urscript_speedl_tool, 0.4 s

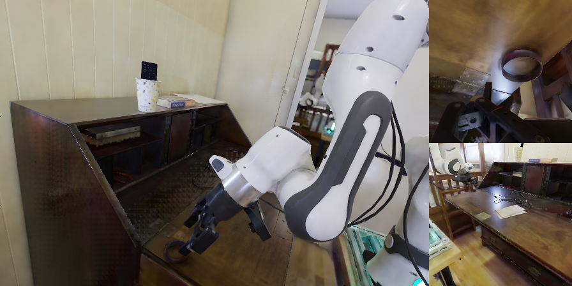R -8 377 394, -54 84 0, 1 1 -100, 82. Camera 421, 5 32 95, 99 -17 0

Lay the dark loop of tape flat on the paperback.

speedl(in_tool([-0.001, -0.004, 0.062, 0.00, 0.00, 0.00]), a=5)
rq_move(19)
